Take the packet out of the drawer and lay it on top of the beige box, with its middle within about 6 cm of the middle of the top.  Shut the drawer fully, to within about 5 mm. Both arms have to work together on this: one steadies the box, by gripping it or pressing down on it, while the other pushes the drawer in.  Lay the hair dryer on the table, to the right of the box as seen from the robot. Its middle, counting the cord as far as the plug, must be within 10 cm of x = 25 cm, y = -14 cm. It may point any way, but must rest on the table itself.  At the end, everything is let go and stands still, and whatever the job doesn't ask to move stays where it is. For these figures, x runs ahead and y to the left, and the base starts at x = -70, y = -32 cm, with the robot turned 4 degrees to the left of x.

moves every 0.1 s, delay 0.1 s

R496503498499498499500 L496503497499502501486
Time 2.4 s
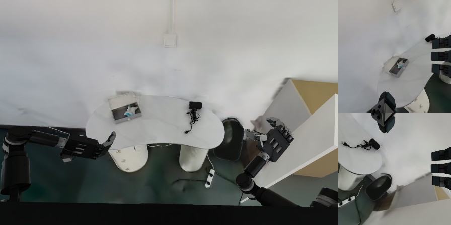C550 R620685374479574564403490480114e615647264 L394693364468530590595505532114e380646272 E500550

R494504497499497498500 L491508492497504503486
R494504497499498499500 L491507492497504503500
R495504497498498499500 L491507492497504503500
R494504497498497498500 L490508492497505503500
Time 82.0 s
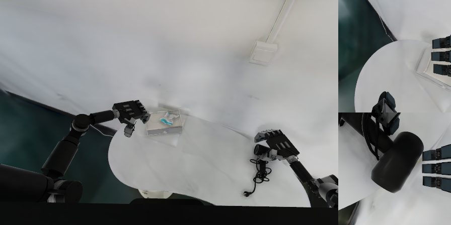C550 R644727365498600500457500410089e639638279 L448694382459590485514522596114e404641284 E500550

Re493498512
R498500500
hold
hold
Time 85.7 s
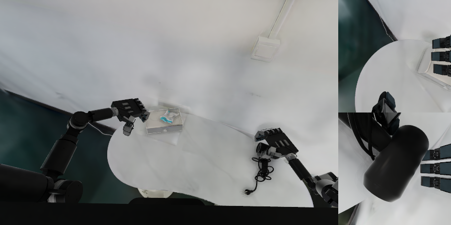C550 R644727368498600500456499410083e637637282 L448690381459590485514523596114e405641284 E500550

hold
R501502500500500500460
R501502500500500500460
R501503500500500500487
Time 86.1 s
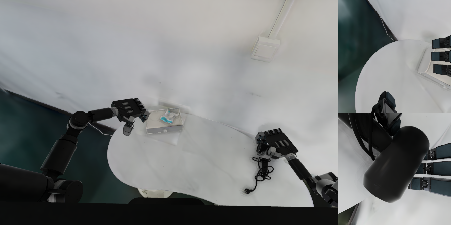C550 R644727368498600500455499411045e637638282 L448690381459590485514523596114e405641284 E500550

R501504500500500499494
R501503500
R504503499500500497500
R502501500
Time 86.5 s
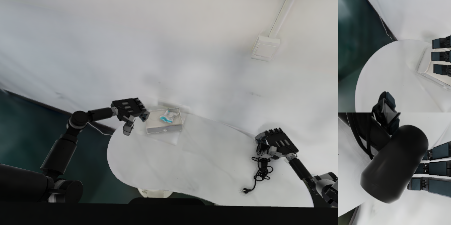C550 R644726368496600500455498411036e638637282 L448689381459590485514523596114e405641284 E500550

R502502499
R502502499
R501501500
R501502500
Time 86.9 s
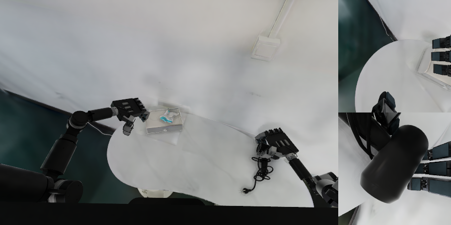C550 R644726368496600500455498411036e638637282 L448689381459590485514523596114e405641284 E500550

R502502500
R502501500
R501502499
R501502499
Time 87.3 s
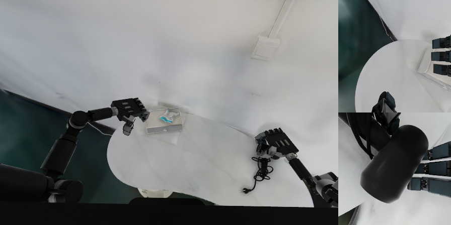C550 R644726368496600500455498411036e638637282 L448689381459590485514523596114e405641284 E500550

R502501500
R502502500
R502502500
R502502500
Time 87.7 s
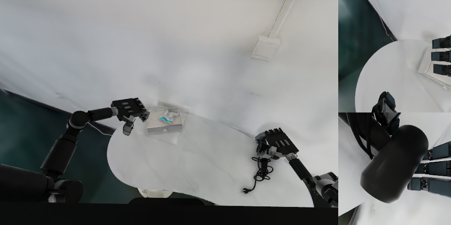C550 R644726368496600500455498411036e637637282 L448689381459590485514523596114e405641284 E500550

R501502500
R501502500
R502497500
R502492499
R501488499
R500487500
R498487500
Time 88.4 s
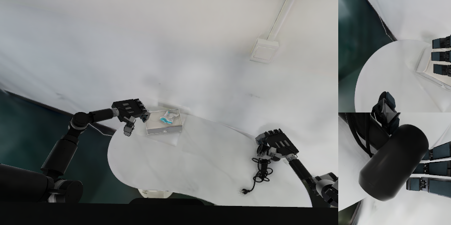C550 R645728367499600499455498411035e637637282 L448691382459590485514523596114e405641284 E500550

R497488500 L500502500
R496488500 L500503499
R496488499 L499505500
R495488499 L499505500
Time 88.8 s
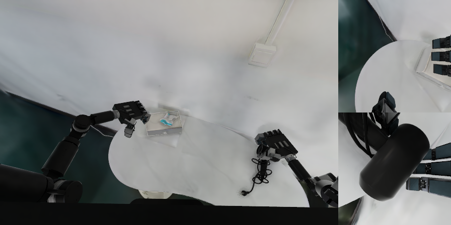C550 R644729366500600498455499410035e637638282 L448696382459590485514522596114e404641284 E500550

R494488499 L500504500
R494488499 L500504500
R495488499 L499505499
R497492500 L499505499
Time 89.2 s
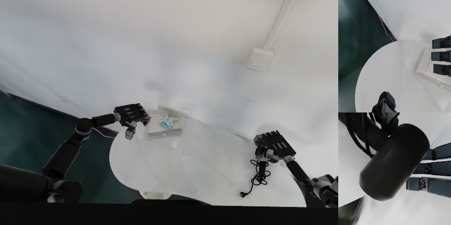C550 R642730365501600498456499410035e636639281 L448701382460590485514522596114e404642284 E500550

R498497500 L499505500
L499506500
L500505500
L500504500
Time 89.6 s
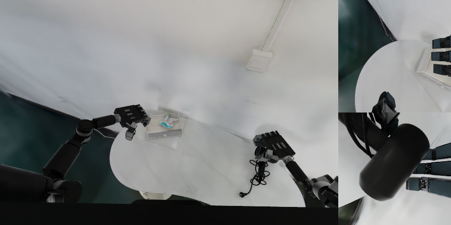C550 R642730365501600498456499410035e635638281 L448703382460590485514523596114e403641284 E500550

L500502500
hold
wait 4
R496498502
R491497504
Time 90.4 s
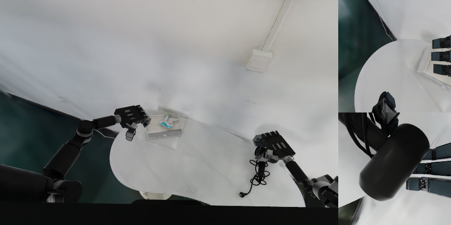C550 R641730365500600498456498410035e634638283 L448704381459590485514523596114e403641284 E500550

R488496505
R487497504e467497537
R486497505e476497525
R487497505e482497519
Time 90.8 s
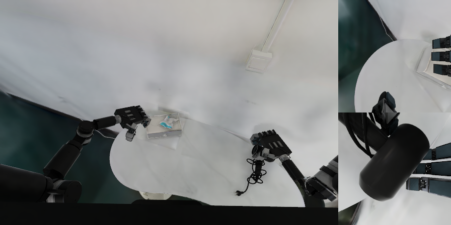C550 R636730367500600498455498411035e626638291 L448705381459590485514523596114e403641284 E500550

R487497505e484497516
R489497504e485497515
R488497504
R488498505
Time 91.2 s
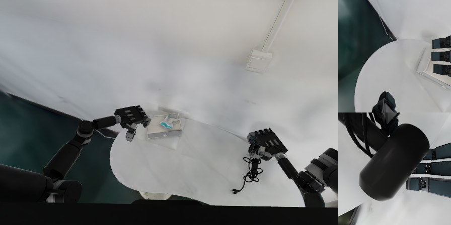C550 R632729369500600498455498411035e621637296 L448705381459590485514523596114e403641284 E500550

R488498505
R488498504e487498510
R487498505
R488499505
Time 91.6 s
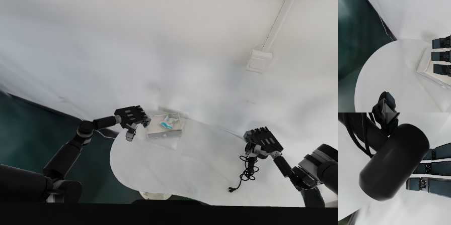C550 R627728371500600498455498411035e616636299 L448705381459590485514523596114e403641284 E500550

R488499505
R488499504
R488500504
R488500505
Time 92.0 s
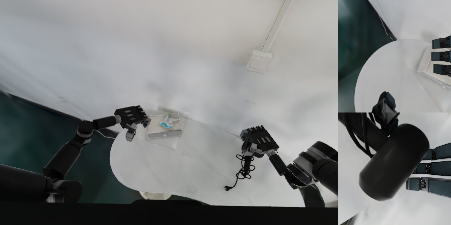C550 R622728373500600498455498410035e612635301 L448705381459590485514523596114e403641284 E500550

R488500505
R488500505
R489500504
R488500504
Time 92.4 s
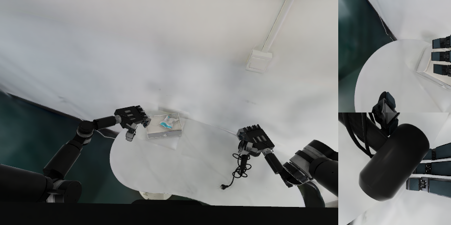C550 R617728375500600498456499410035e609634302 L448705381459590485514523596114e403641284 E500550

R488500505
R488499505
R488500504
R488500504
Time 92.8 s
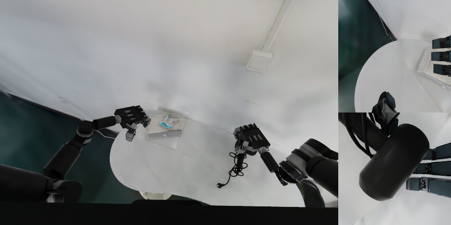C550 R612729377500600498456499410035e606634303 L448705381459590485514523596114e403641284 E500550

R488500505
R488500505
R488500504
R488500505
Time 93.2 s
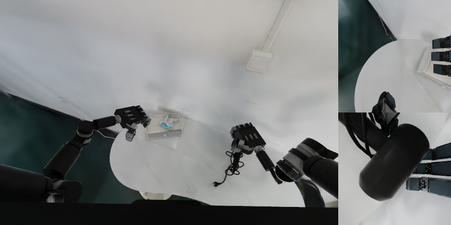C550 R607729378500600498456499410035e604633303 L448705381459590485514523596114e403641284 E500550

R488499505
R488500504
R488500504
R488500505
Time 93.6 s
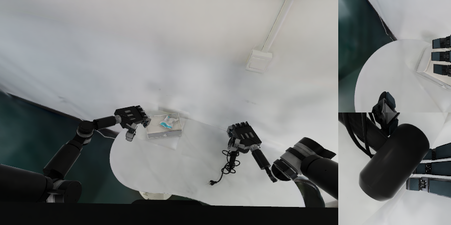C550 R602729380500600498456499410035e601633304 L448705381459590485514523596114e403641284 E500550

R489500505
R489500504
R488500504
R487500505
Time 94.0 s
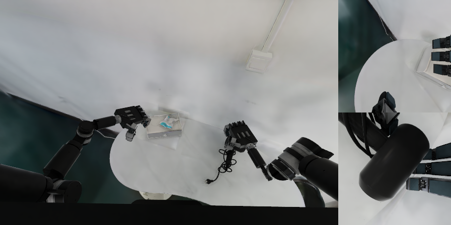C550 R597729382500600498456499410035e599633304 L448705381459590485514523596114e403641284 E500550

R488500505
R488500504
R488500504e492500502
R488500504
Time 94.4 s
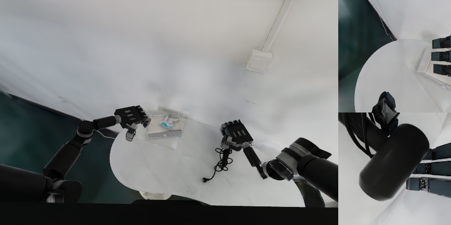C550 R592730384500600498455499410035e598633303 L448705381459590485514523596114e403641284 E500550

R488500504
R488500504
R489500504
R489500504
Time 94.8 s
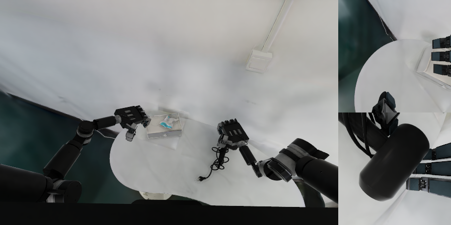C550 R587730386500600498456499410035e596633302 L448705381459590485514523596114e403641284 E500550

R488500504e494500501
R488500505e494500501
R488500505
R489501504e497502500
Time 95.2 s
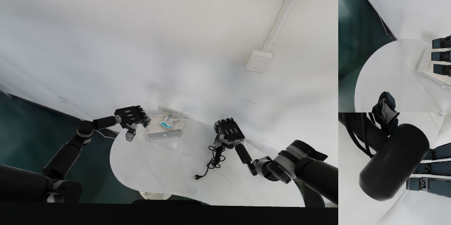C550 R582730388500600498455499410035e595634301 L448705381459590485514523596114e403641284 E500550

R489502504e500504497
R489503503e504507493
R489505503e499506499
R491507503
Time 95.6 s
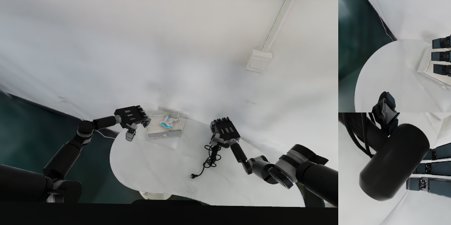C550 R576730390500600498456498410035e596636298 L448704382459590485514523596114e403641284 E500550

R494505502
R499508499e492504506
R497509501e488504511
R496508502
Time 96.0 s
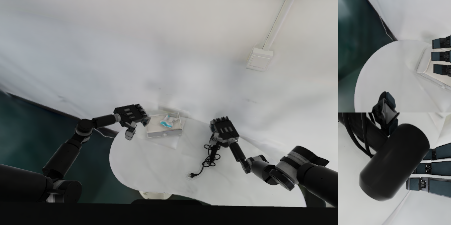C550 R575730391500600498455499411035e597637297 L448702382459590485513522597114e403641284 E500550

R497507501
R499509499 L500497500
R500509500 L500498500
R500506500 L500498500
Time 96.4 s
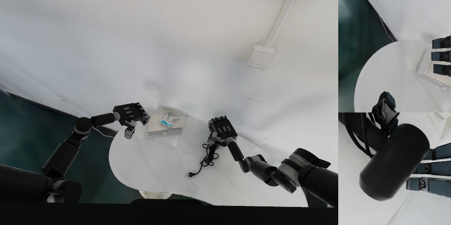C550 R573730391499600498456498410035e598638295 L448699382459590485513522597114e403641284 E500550

R500506500 L499498500
R500506500 L500497499
R500506500
R500505500 L500498500
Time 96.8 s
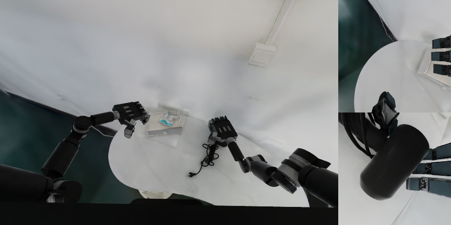C550 R573730391499600498455498410035e598638295 L448697382459590485513522597114e404641284 E500550

R500505500 L499498500
R500504500 L500498500
R500503500
R500503500
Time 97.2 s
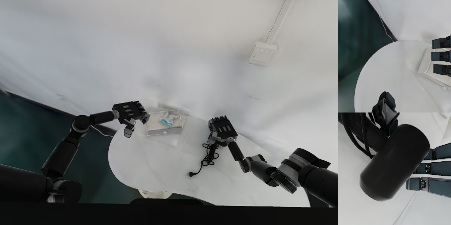C550 R573729392498600499456498410035e598638295 L447696382459590485513522597114e404641284 E500550

R501504500
R501504500
R501504500
R500503500
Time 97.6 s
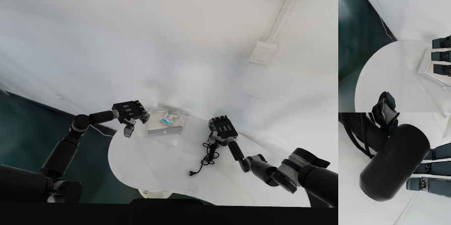C550 R573729392498600499455498411035e598638295 L447695382459590485513523596114e404641284 E500550

R500504499
R500504500
R501503500
R501504499
